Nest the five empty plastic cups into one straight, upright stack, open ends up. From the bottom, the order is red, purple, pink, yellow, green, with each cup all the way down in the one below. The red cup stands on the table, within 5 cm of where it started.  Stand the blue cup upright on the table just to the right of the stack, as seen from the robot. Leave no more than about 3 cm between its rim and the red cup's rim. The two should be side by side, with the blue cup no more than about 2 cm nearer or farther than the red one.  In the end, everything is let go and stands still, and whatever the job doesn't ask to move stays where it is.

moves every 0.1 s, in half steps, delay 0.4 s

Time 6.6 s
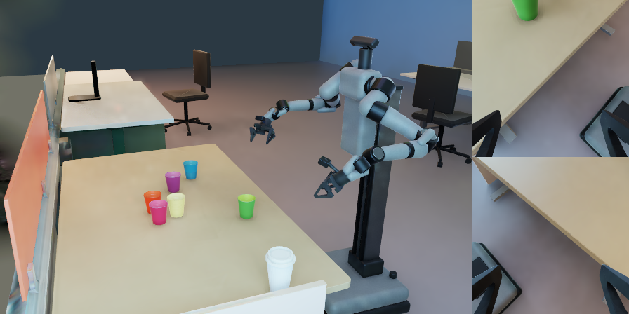C520 R531678798467567434411501545089e635631841 L581677639434567534546500589089e692632666

R497498503e499494496 Le499494504
R496498505e499494496 L499498496e499494504
R496498505 L499498496
R497498503
R497498503
R497498503
R497498501
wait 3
B505502501
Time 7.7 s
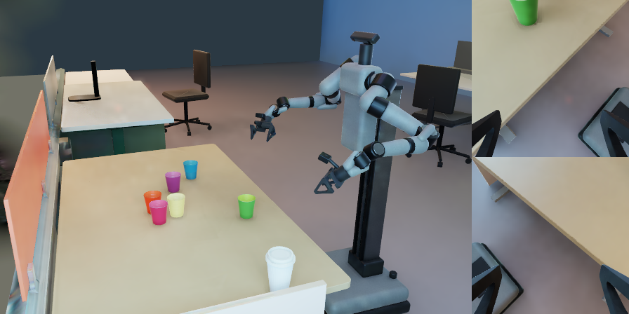C520 R531675798467567434411501545089e635627841 L581674639434567534546500589089e691628666

B509503501
B514505500
B517506500
B518507500
B518507500
B518507500
B518507500
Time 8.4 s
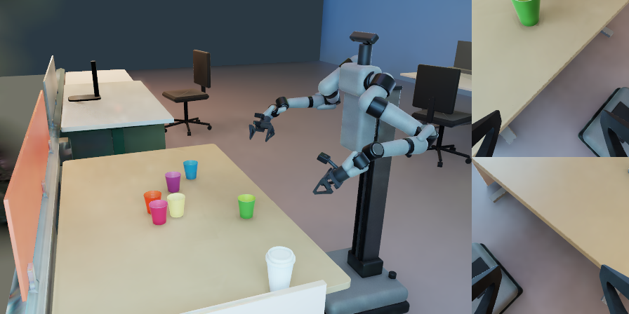C520 R529674797466567434411501546089e634627840 L579674638434567534546500589089e690628665

B518507500
B518507500
B518507500
B518507500
B518507500
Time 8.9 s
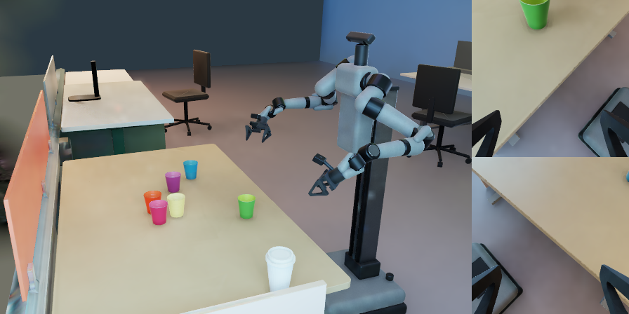C520 R524674793466567434411501546089e629627836 L574674634434567534546500589089e685628661

B519507500
B519507500
B519507500
B518507500
B518507500
